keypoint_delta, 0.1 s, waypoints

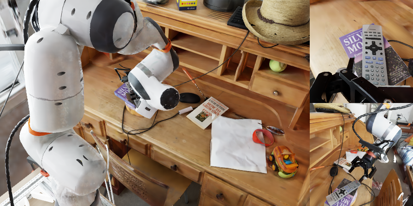R -56 792 911, -31 57 76, 92 -1 39, 79. Camera 935, 0 69 73, 100 -1 0

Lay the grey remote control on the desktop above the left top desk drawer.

R501502503497500499505500502
